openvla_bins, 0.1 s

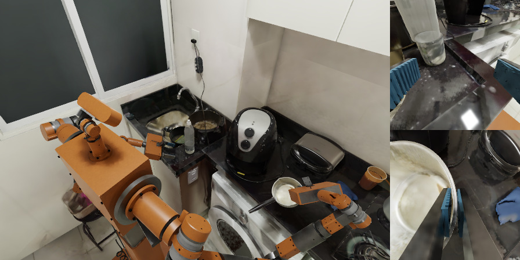R 462 254 930, 7 13 99, 97 -22 -4, 6. L -132 121 1259, 92 24 31, 8 66 -75, 88. Camera 985, -1 -74 -67

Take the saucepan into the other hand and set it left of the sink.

116 132 120 127 129 127 0 128 128 128 128 128 128 254
